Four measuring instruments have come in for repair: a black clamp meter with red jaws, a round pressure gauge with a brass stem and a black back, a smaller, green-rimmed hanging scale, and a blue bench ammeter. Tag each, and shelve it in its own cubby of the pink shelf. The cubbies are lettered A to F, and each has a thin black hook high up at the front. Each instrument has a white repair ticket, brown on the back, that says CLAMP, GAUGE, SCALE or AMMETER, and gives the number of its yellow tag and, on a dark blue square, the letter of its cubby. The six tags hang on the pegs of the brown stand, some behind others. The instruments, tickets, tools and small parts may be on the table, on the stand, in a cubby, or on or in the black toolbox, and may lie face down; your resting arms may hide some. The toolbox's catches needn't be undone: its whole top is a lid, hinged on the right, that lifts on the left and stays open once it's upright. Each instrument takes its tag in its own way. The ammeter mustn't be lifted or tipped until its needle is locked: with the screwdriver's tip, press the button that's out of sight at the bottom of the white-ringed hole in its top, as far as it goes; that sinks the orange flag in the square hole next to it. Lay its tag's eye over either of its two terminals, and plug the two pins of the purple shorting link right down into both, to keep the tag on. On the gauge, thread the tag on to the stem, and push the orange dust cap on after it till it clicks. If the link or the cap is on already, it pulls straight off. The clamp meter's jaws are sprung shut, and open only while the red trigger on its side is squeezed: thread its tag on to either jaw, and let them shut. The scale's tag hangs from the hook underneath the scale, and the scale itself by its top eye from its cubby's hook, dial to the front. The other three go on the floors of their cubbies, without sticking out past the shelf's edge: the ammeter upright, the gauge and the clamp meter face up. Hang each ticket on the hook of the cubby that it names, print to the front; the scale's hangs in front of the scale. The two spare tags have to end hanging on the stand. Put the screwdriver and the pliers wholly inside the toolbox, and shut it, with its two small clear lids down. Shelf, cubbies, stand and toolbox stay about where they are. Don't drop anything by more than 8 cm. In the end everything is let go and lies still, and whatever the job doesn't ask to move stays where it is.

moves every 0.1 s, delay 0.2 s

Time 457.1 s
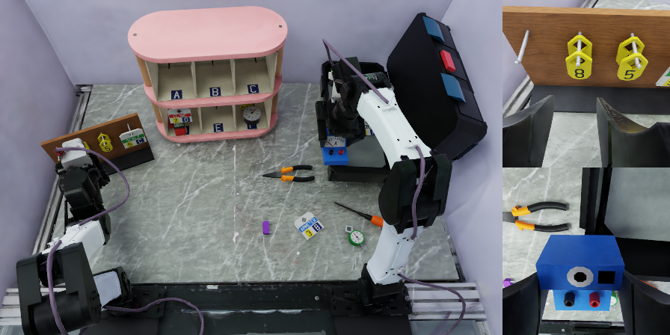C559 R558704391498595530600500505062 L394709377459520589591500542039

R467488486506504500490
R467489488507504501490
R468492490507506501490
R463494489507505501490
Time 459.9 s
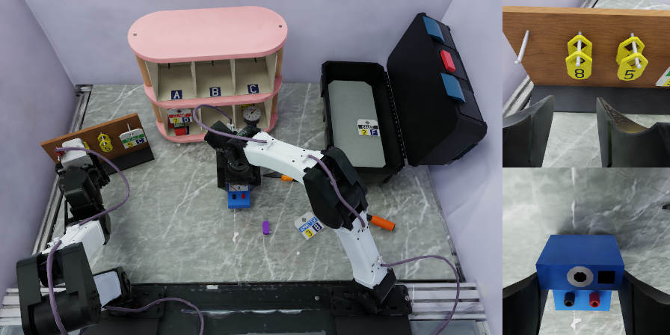C559 R495736375498596529600501507062 L394709377459520589591500542039

R496501503504502499490
R497501502504502499490
R499503501503502498490
R500503500503502498490
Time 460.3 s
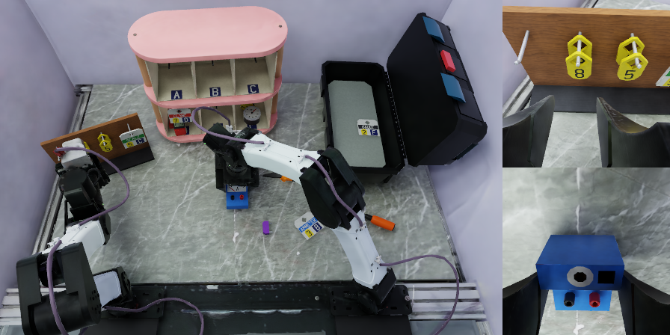C559 R494737375497595530600501506062 L394709377459520589591500542039

R500502499503502498490
R500501499503502498490
R500502499503502498490
R500501500503502498490
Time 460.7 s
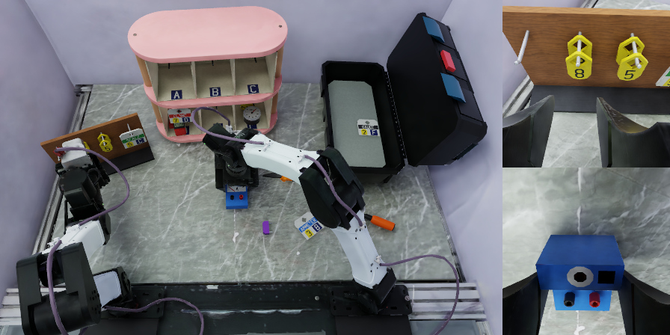C559 R494738375497595530600501506062 L394709377459520589591500542039

R500501499503501498490
hold
hold
hold
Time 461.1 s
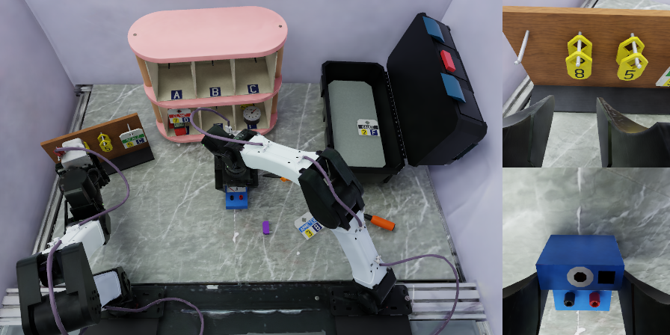C559 R494738375499595532600499506062 L394709377459520589591500542039

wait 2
L498498504501500501500
L497496508503500501500
L496497511
L494496514503500500500
